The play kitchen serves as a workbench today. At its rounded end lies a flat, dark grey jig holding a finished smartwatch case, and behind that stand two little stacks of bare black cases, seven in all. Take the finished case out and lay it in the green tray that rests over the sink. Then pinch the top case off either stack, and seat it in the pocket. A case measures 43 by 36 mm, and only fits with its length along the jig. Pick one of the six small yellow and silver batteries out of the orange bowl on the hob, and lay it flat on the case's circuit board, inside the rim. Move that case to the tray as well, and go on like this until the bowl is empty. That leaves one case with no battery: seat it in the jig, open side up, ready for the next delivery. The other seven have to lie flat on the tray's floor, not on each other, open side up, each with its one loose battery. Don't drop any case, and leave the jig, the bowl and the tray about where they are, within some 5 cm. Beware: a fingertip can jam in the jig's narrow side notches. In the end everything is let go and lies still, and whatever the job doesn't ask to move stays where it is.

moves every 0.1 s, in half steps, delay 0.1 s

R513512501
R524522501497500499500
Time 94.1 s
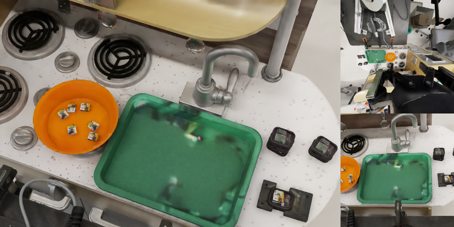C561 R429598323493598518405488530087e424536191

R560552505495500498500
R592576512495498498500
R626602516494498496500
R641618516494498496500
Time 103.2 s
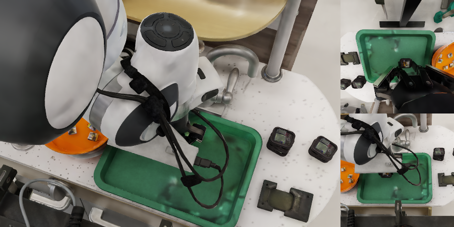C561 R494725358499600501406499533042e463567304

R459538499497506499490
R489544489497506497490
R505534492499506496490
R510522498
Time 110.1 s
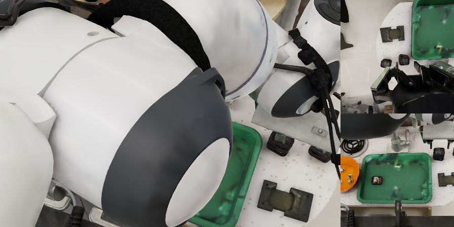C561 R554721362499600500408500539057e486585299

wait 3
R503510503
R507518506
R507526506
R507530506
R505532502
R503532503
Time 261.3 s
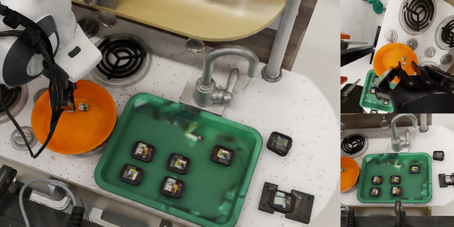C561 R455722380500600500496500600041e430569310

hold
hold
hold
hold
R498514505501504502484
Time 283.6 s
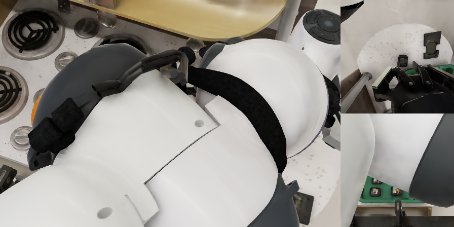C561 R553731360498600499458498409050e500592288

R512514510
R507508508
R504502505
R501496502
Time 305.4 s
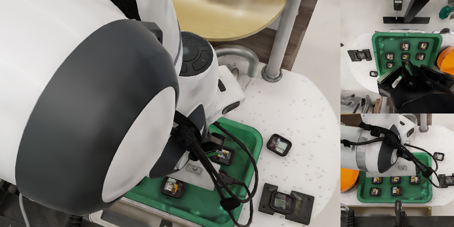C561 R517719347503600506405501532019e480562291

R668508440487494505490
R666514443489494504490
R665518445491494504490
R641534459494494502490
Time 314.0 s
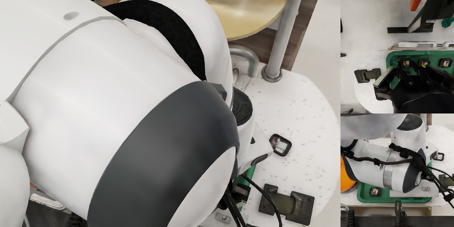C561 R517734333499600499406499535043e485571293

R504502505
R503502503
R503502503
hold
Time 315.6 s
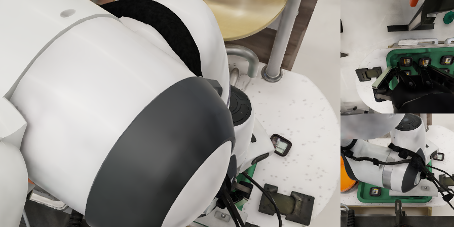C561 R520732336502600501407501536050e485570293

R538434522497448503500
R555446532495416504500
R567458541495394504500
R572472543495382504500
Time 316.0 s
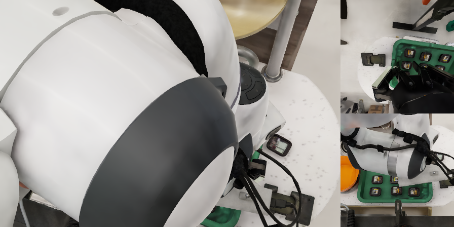C561 R527726342502600501400502507050e487569291

R575482546495376504500
R578492547495374504500
R578498552495372504500
R582500557495372504500
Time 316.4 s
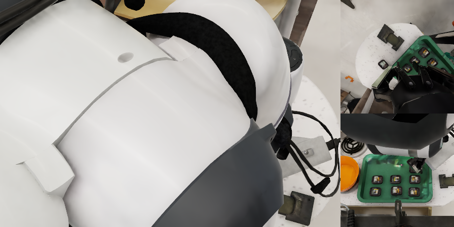C561 R539724350501600501418502442050e495574286

R587500559496374501500
R589508558496400501500
R588518556498426501500
R569526540498456501500
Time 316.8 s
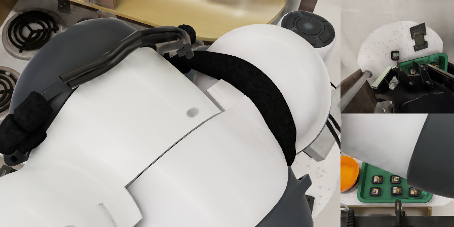C561 R550725359501600501453501412050e500584285

R549532526498474501500
R530524510496484501500
R520512501496488501500
R516498496496490501500
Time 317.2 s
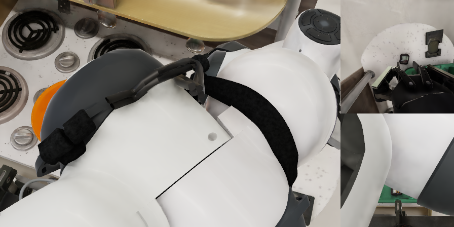C561 R553731362500600502458502409050e501591285

R513488495496492500500
R512484493496492500500
R510484492496492500500
R507486491494492500500
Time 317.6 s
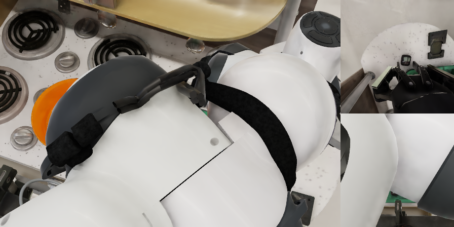C561 R554731363501600501459501409050e501593285

R505488492496494501500
R505490492
R503494492
R502496493
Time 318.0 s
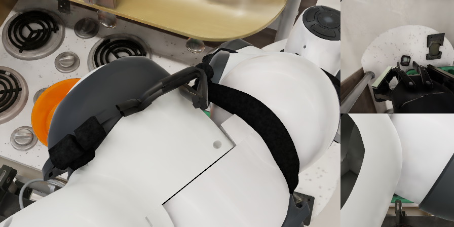C561 R555730362500600500461500408050e502593285

R499498496
R496498500
R494498500
R496498500
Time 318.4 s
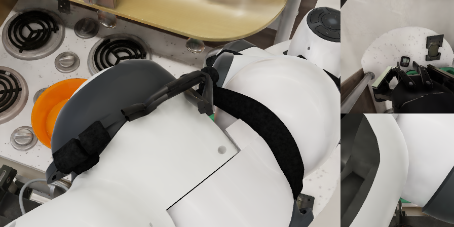C561 R555730362500600500461500408050e502593284

R497498497
R497500497
R497500497
R497498497
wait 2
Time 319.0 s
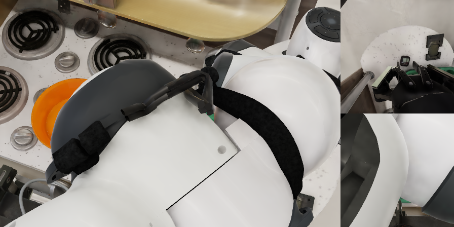C561 R554730362499600500461500408050e502593284

hold
hold
hold
hold
hold
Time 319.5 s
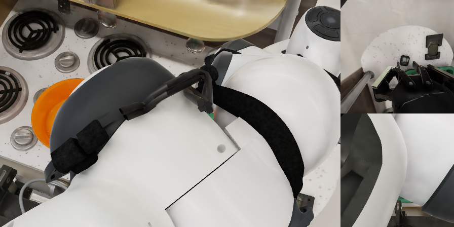C561 R554729362500600500461500408050e502593284

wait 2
R505506502500522500500
R508510503500544500500
R507518506500540500500
R506524510502526499500
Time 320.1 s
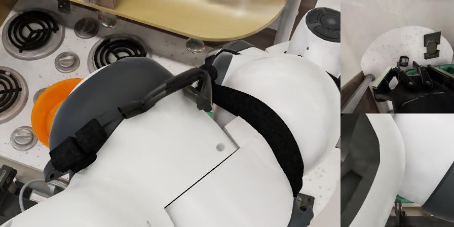C561 R555730360500600498449499414050e502593285

R503528514502514499500
R504532516504508500500
R501534515504506500500
R503532514504506500500
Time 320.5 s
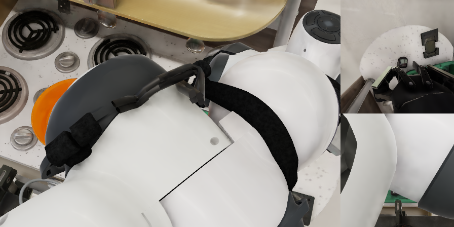C561 R554732359500600498446498416050e501593285

R504528516504506500500
R505522518504504500500
R506518521506504500500
R508516521506504500500
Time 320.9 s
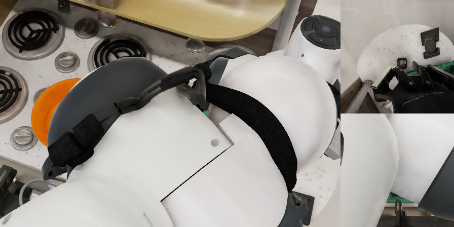C561 R554733359500600498446498416050e501594286

R508516521506504500500
R507516519504504500500
R506516515
R505512513
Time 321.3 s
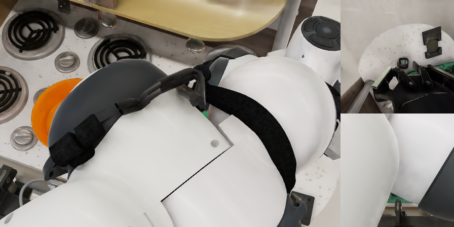C561 R554734360500600499445499417050e501595286

R504508509
R501502504
R502498499
R501496497
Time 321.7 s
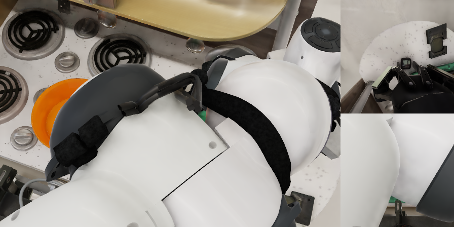C561 R555736362500600500444500417050e501598287

R499496498
R499498496
R497498497
R497498497
R497498497
R497498497
R497498497
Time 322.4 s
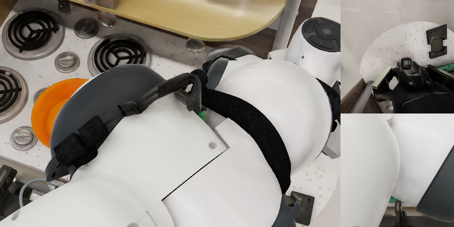C561 R555735362500600500444500417050e501598287

R497498497
R497498497
R497498497
R497498497
R497498497
R497498497
R499498498500500500477
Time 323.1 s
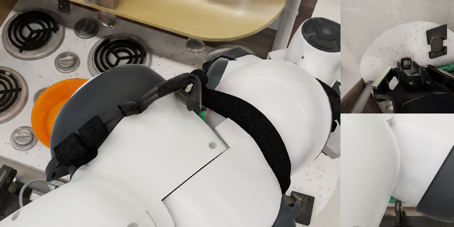C561 R555736362500600500445500417050e501598287

R502500499500500500477
R503498501500500500480
R503498501500500500489
R499494496500500500492
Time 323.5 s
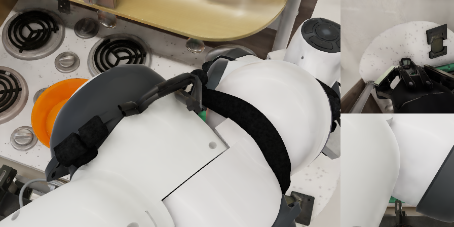C561 R555736361500600500445500417035e501597287

R495488493500500500492
R495478493500500500492
R497466493
R500456489500506500490
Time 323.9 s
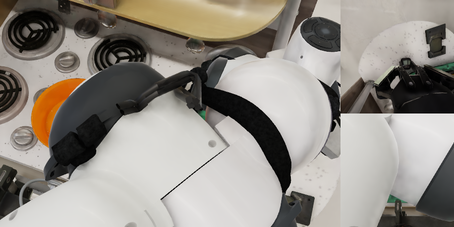C561 R554734361500600500445500416035e501595286

R500450483500512500490
R498452473500548500490
R498456460500582500490
R496466456499608498490
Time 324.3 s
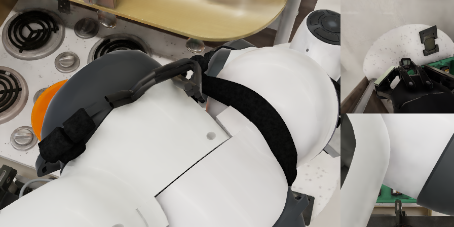C561 R554728358499600500427499432035e500589286

R494474457499620498490
R492480462499624496490
R492484467499626496490
R492486467499626496490
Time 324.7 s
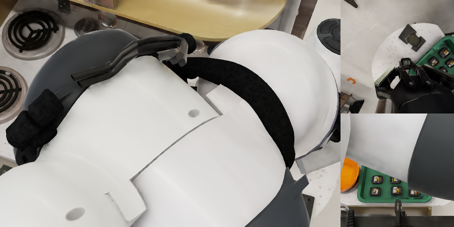C561 R554726352498600500402498479035e498583286

R492488469499628496490
R492488467499628496490
R492490469499628496490
R490490469499626498490
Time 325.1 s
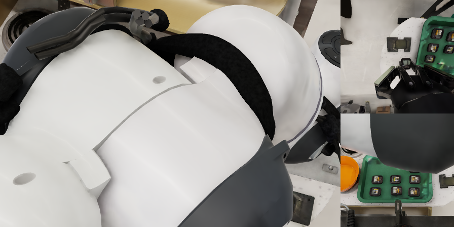C561 R554725346499600500413499549035e494579289

R490492469499626498490
R490492469497626499490
R490494469497626499490
R489496472497626499490
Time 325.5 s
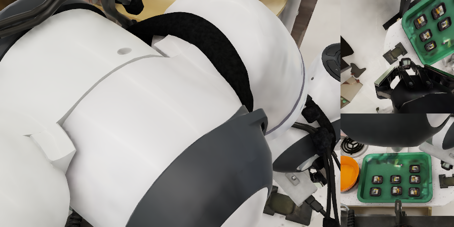C561 R554724341498600500460499591035e490576292

R489498472497626497490
R488506464497618497490
R487514456497610497490
R488524464499574498490
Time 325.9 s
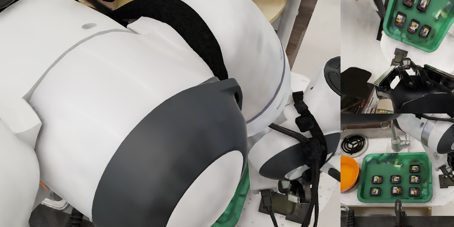C561 R554725336499600500512500599035e487575294

R488530475499544498490
R490524491499520498490
R493520503500510500490
R495518508
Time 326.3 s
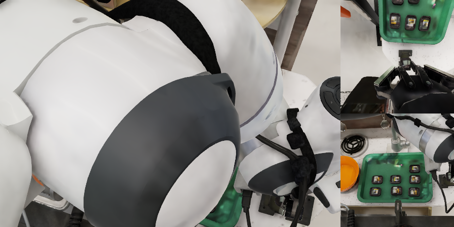C561 R553727331499600500529501596035e487575294

R496516512
R496518512
R496518512
R496518512
R496518512
R496518512
R497516514
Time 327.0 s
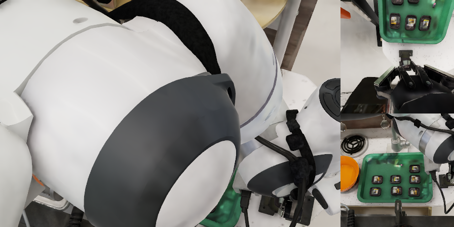C561 R553727331499600499530501596035e487576295

R499514513
R501508513
R504504509
R506500504
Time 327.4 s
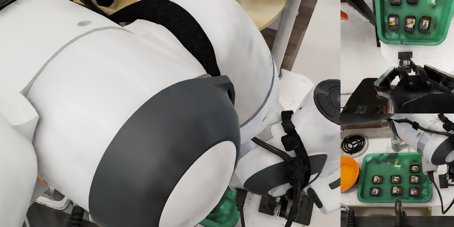C561 R552729333499600500530500595035e487577295

R504498500
R503498497
R500498496
R499500496
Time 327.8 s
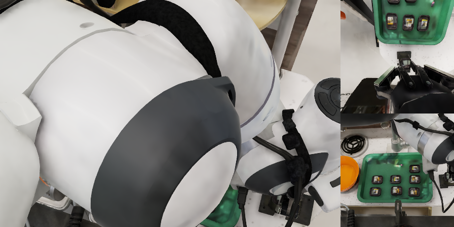C561 R553729333500600500530500595035e487577295

R497500497
R497500499
R497498499
hold
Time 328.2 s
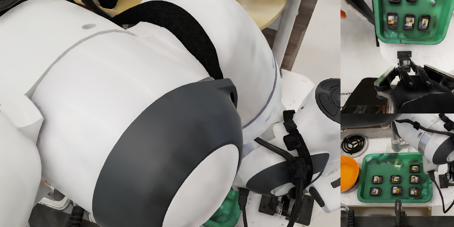C561 R553729333499600500530500595035e487578295

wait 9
R500506500
R503514503
R503522503
R503530503
R503532503
R503530501
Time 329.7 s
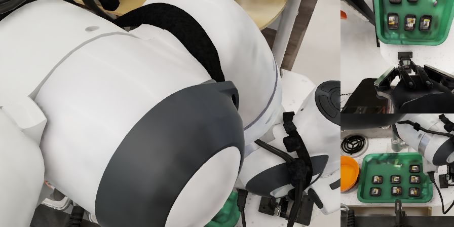C561 R552731332498600499530501595035e488578295

R505526502
R505522502
R508516503
R508512505
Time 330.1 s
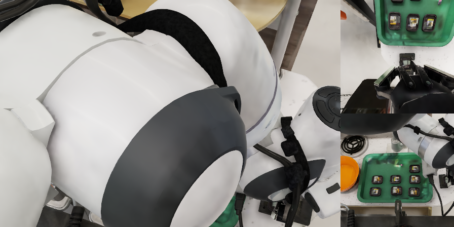C561 R551733331497600499530502595035e488580295

R511510506
R511510506
R511510506
R511510506
R511510506
R508508505
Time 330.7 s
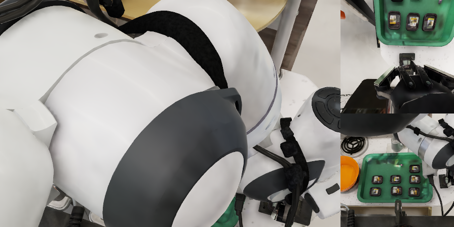C561 R552734332498600499530501595035e488580295

R505506502
R503504501
hold
hold
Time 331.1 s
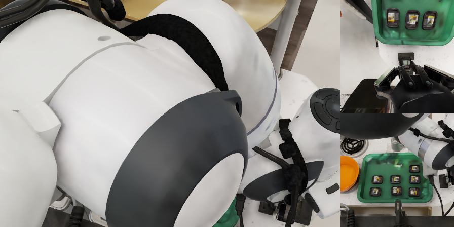C561 R553735332499600500530501595035e489581296

hold
hold
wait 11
R498496501500500500514
R499496498500500500510
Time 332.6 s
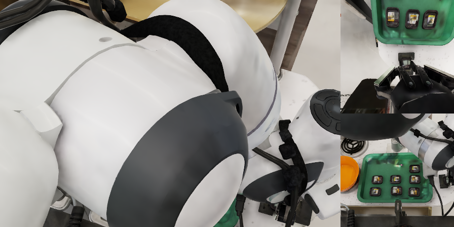C561 R553735332499600500530500595035e489582296

R496492495500500500510
R493490494
R491478493
R490470491
